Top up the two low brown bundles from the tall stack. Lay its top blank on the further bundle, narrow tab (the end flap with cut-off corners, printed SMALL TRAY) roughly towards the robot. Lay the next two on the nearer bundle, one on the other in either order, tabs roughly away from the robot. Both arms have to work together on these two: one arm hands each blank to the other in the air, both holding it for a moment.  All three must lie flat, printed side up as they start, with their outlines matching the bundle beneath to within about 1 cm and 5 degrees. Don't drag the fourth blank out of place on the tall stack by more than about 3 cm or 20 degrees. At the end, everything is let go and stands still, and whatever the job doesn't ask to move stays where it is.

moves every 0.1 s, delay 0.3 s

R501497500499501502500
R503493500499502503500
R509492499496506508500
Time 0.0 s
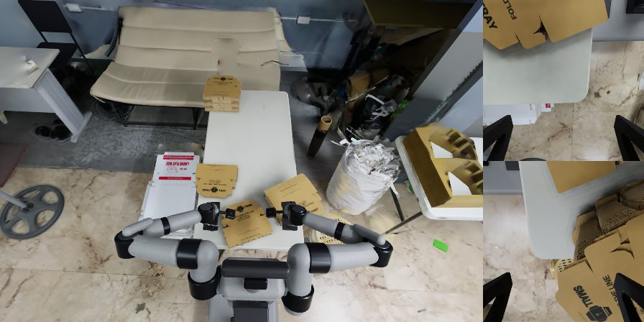C557 R562795360501600502503498600089e615707304 L472796359502600497497497400089e414709309

R513494497493510513500
R521496498491515518490e503478477
R528500496489518521490e501479477
R530497500489521522488
R529496501489522523494
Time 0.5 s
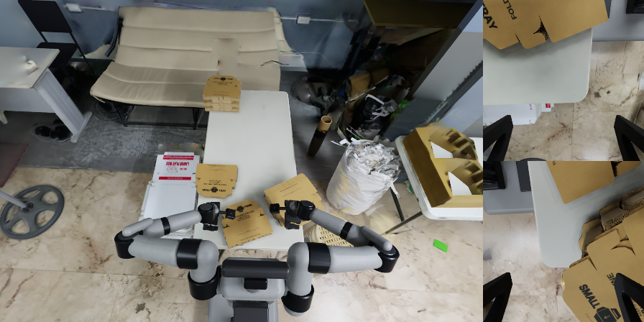C557 R563791359484599494511508599087e616703300 L472796359502600497497497400089e414709309

R526501494487523524490
R525503493487524523494
R523501496488524522492
R523501497489525521495
R522502496489526520492
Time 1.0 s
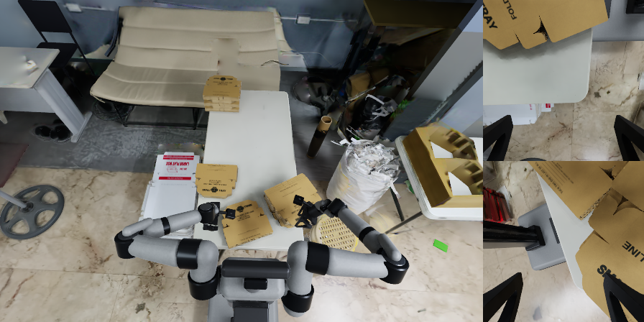C557 R574790358442581490537537585068e617698292 L472796359502600497497497400089e414709309

R522502496488526520495
R522506495488526521492
R522507496489526521495
R522511494488525521492
R522512495488525522495
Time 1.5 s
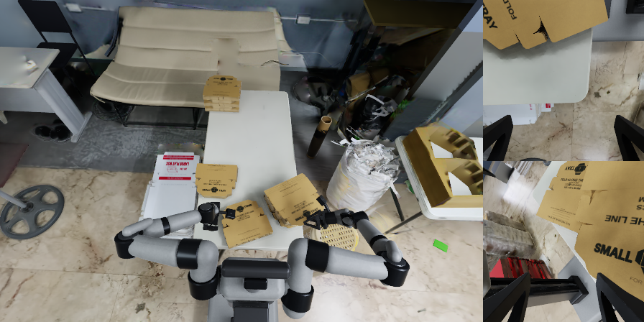C557 R584789358415551510548568555056e618700290 L472796359502600497497497400089e414709309

R523515495489524523491
R520518494489523524494
R518521495489522523492
R516521496489521522495
R511518499491517518494
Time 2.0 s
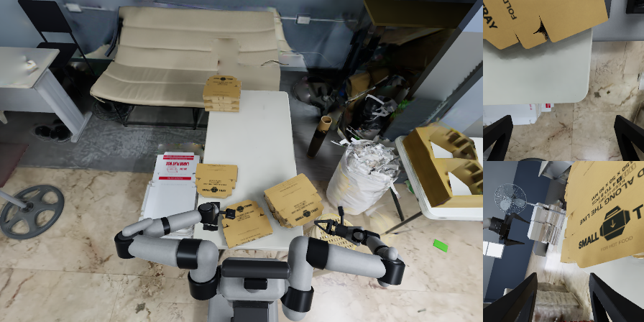C557 R596793358412520544532592522043e619707292 L472796359502600497497497400089e414709309

R507515501493514515500
R498509507496509511500
R491507510497506507500
R489503511499502503500
R490502508
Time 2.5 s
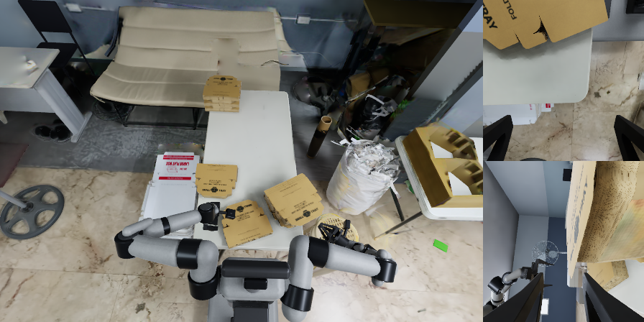C557 R603801358427501568504600502034e620717294 L472796359502600497497497400089e414709309

R494501504
R497501502
R499501502
hold
hold
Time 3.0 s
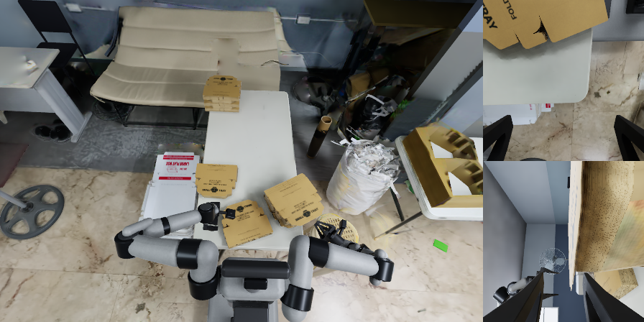C557 R599802361429499570499600501034e619720295 L472796359502600497497497400089e414709309

hold
hold
hold
hold
hold
R498500501
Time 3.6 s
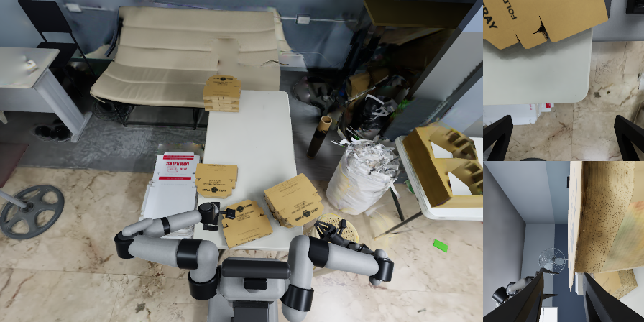C557 R599802361429499570500600501034e619720295 L472796359502600497497497400089e414709309

R496500503
R492501507500500500495
R489501509500500500495
R488500509 Le504490502
R491499508 Le505488503
R495500505 L500497503
R496500504 L501496506
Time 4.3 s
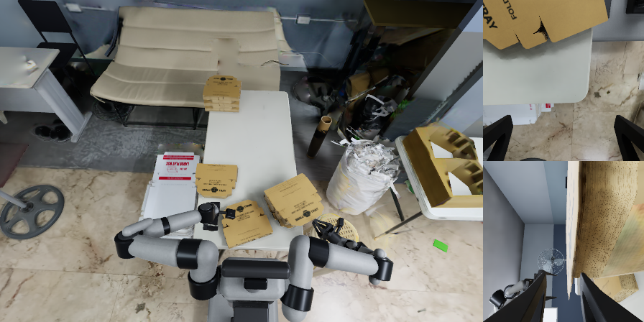C557 R596803364429500570500600500029e619721295 L472796358502600496497496400089e414709310

R498499502
R499499502
R500499501500500500471
R500500501500500500471 L500501498
R500500500500500500484 L500502498
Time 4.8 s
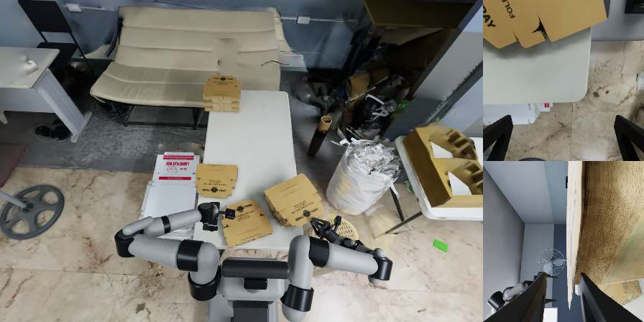C557 R594803366429500570500600500029e619721296 L472796359502600497497497400089e415707310

hold
hold
hold
hold
hold
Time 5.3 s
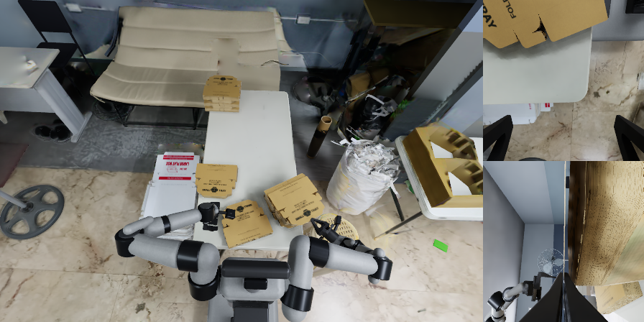C557 R594803366429500570500600500001e619720296 L472796358502600497497497400089e415706310

R500493500 L499497501
R499486500 L499494501
R486479499499502500499 L496486502500500500489e503483496
R476476496498504499499 L495480503500500500489e504478493
R454478493497505499499 L491472508501499501482
R443481494496507498499 L491468510501500501489
R435486496495507499499 L492470507500500500485
R434489500495508499499 L493472507501500500491
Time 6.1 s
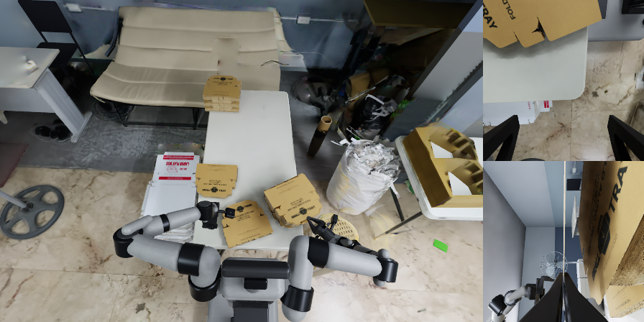C557 R585795366431501573499600498001e619714293 L471791359502600496497496400075e416700308

R437493512495508498499 L494478503500499500489e504482489
R435495521495507499499 L496481502500500500495e505483491
R437496534496507500499 L495487504501500501495
R439501537494507501499 L498491503
R444510537492507501499 L499496500
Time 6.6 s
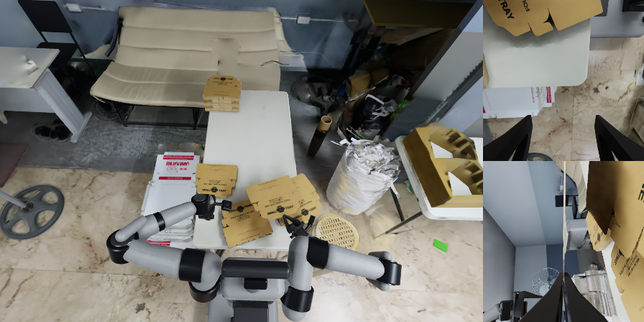C557 R554790368442511581503599489001e618712291 L468779362502600496497496400053e417693303

R445507543494506501499 L500498500
R444503547497506501499
R440503544497506501499 Le504493499
R436501541497506501499e443565531 Le505492499
R433501538497505501499e434559527 L500498501
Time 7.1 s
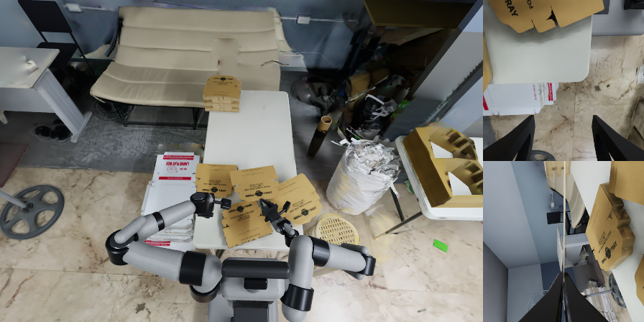C557 R528792389453519586502598479001e612740303 L467776362501600497497497400050e418690302

R431507530496506502499 L501498502
R429513523495506501499
R428508523496505501499
R427505522497505501499
R436507518498505500499e426507512
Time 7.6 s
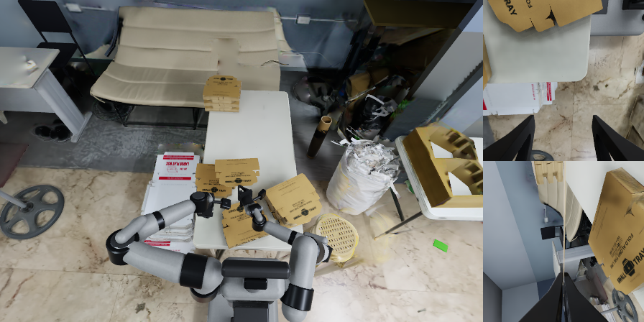C557 R500796409464526590501596472001e584765319 L467776362501600497497497400050e418689301

R443510512498504500499e433503505
R461517504497502501499 Le504494500
R473519499498501501499 Le505493500
R489515499 L500498501
R495513497 L500498502
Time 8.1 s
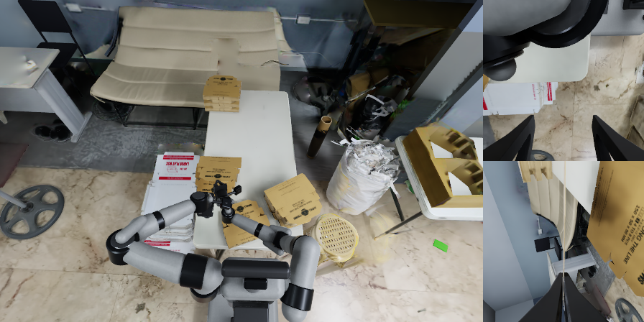C557 R471803419473532591499594466001e551770328 L467776362501600497497497400050e419688301

R498505498
hold
hold
hold
hold
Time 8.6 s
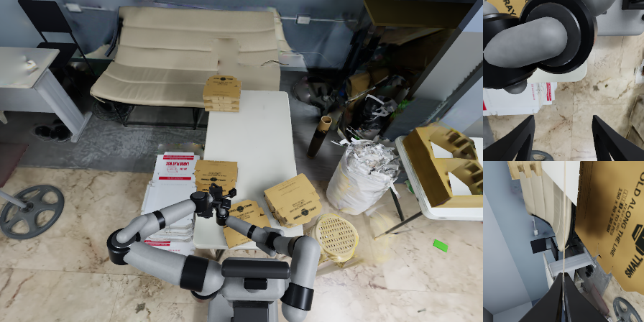C557 R467810418473534590498593464001e544770327 L467776362501600497497497400050e420687301

hold
hold
hold
hold
R500505498
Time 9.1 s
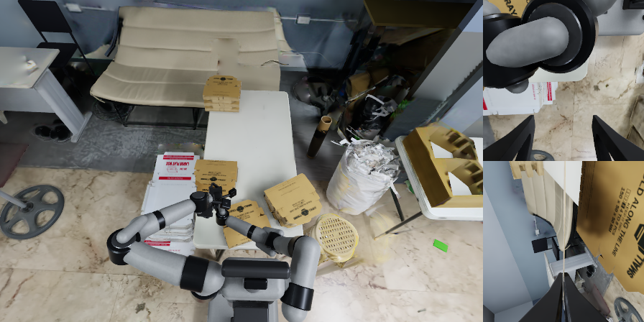C557 R466809418473533591498594465001e543770327 L467776362501600497497497400050e420687301

R500510497
R501521494498500500499
R501527493497500500499
R501530491493500500499
R500530491490500500499e492506492
R499529492486501501499e491504495
R499534489483500500499
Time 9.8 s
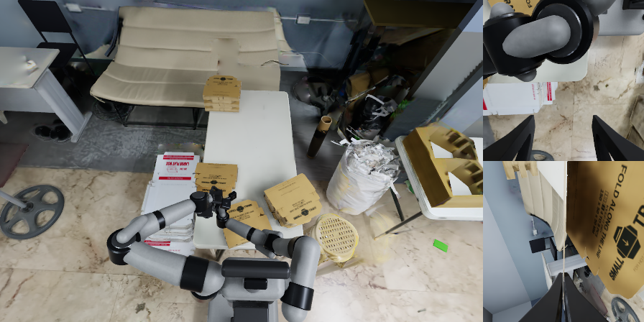C557 R467817416473535590499593464001e542772325 L467776362501600497497497400050e420687301

R500530490486500500498
R500524493490500500498
R500517495494500500497
R501514495496500500497
R502510495497500500514
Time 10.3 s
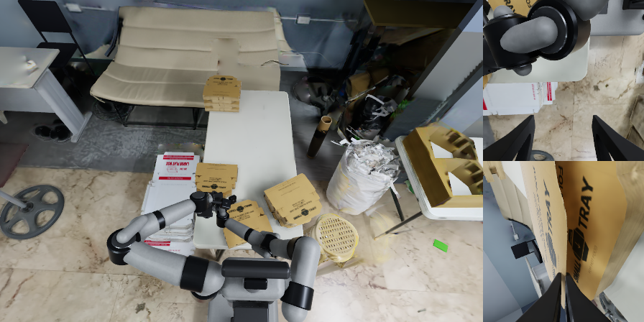C557 R466828414473549583497586449003e539772324 L467776362501600497497497400050e420687301

R502508494497500500509
R503504491498500500506
R504501488
R509499478
R514498470499498499500
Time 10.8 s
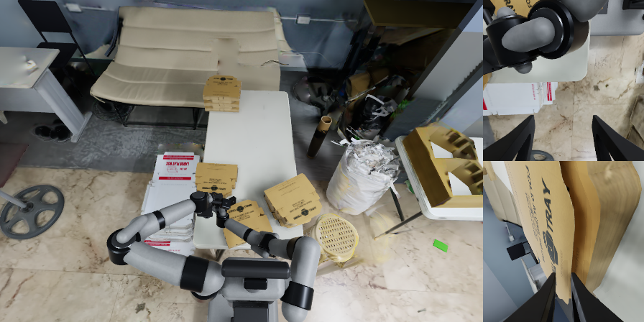C557 R466831413472551582497584446013e538772324 L467776362501600497497497400050e420687301

R521493459501495500500
R529490453502493500500
R535487447503491499500
R537486445503491499500
R539483444504490499504
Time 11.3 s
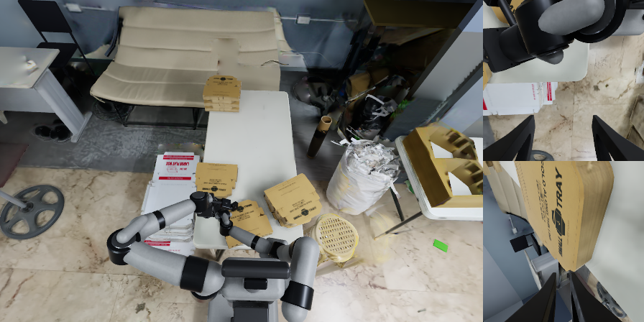C557 R469825401467547582497586449012e551778317 L467776362501600497497497400050e420687301

R540483444504490500500
R545483447505489500505
R548483451506489500500e568460483
R553487457505489500500e567449483
R557488464505489500500
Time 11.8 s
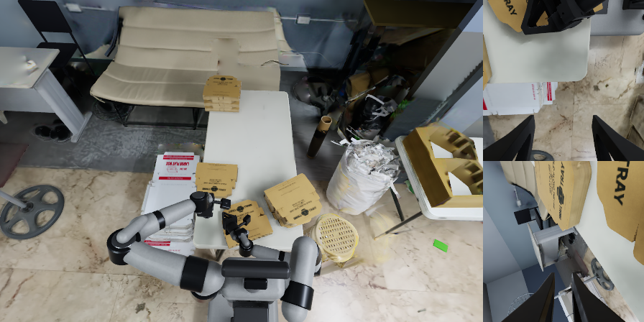C557 R484813374452539579503590457015e582775305 L467776362501600497497497400050e420687301

R563490473506490500500
R564495473504490500500
R569499480504491499506
R572498486504491500505
R575499492505492500505
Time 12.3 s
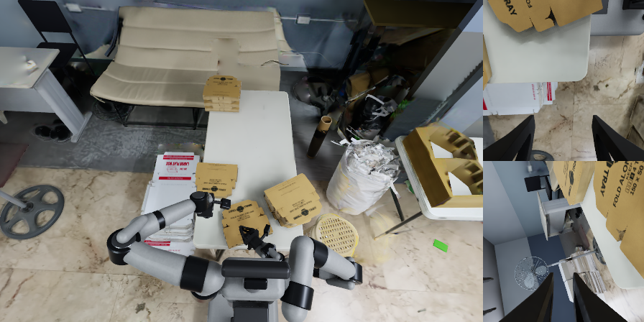C557 R508805353435527571506595469017e610750295 L467776362501600497497497400050e420687301

R576502494505493499500
R575502497505495499500
R574499500505497500500
R572498505506499501500
R572499508506500501500
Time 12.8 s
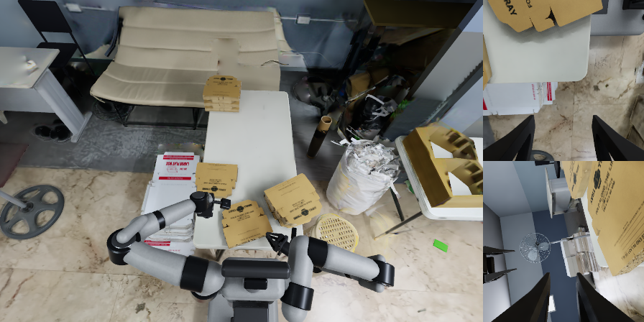C557 R540804346423519561507598479022e620720290 L467776362501600497497497400050e420687301

R569499513506503502506
R568500516506505502506
R561501518506506502506
R554501520506506503500
R540500519505506503500
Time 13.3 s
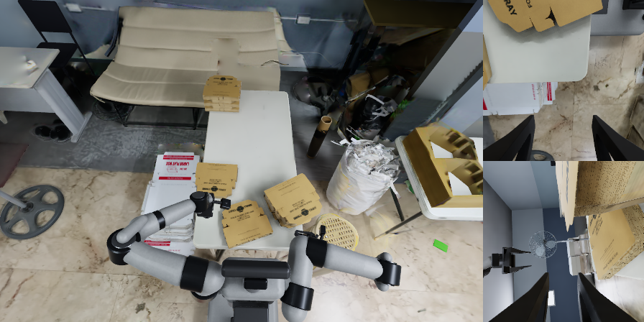C557 R576803350422509562504599491026e620714290 L467776362501600497497497400050e420687301

R531501518504505502500
R514500516502503502500
R501500517502502502500
R493500513
R491501511
